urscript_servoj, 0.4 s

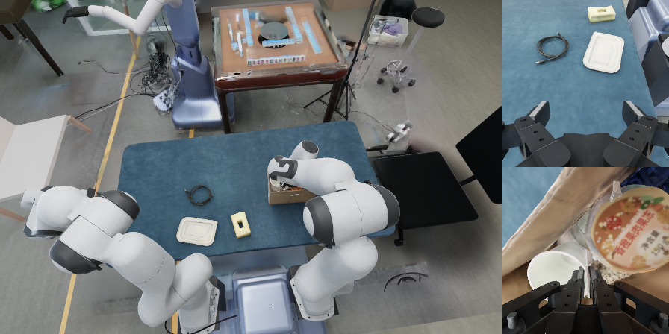R joints 30 0 -26 -150 26 150 -18, 436 -194 117, 3 23 -97, -71 -68 -18, 6. L joints 36 19 19 -112 -30 89 111, 348 547 197, 1 -71 -71, -100 -2 0, 85. Camera -101 -3 1233, 50 -3 -86, -11 -99 -3
servoj([0.5258, -0.0069, -0.4500, -2.6159, 0.4536, 2.6114, -0.3135]) # right
rq_move(237) # right
servoj([0.6342, 0.3278, 0.3298, -1.9595, -0.5158, 1.5570, 1.9389]) # left
rq_move(1) # left

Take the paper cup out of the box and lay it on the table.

servoj([0.5020, -0.0890, -0.4551, -2.6273, 0.3863, 2.5527, -0.2667]) # right
rq_move(0) # left
